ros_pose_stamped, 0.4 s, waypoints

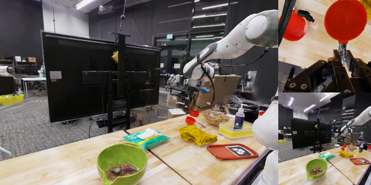R 527 -221 144, 15 11 -98, -35 94 5, 16. Camera -16 611 419, 79 -59 -18, -59 -81 3
pose: {position: {x: 0.5270, y: -0.2207, z: 0.1439}, orientation: {x: -0.174, y: 0.980, z: 0.041, w: 0.082}}
gripper: {position: 0.0158}

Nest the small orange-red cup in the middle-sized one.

pose: {position: {x: 0.5332, y: -0.2418, z: 0.1176}, orientation: {x: -0.246, y: 0.966, z: 0.019, w: 0.075}}
gripper: {position: 0.0000}
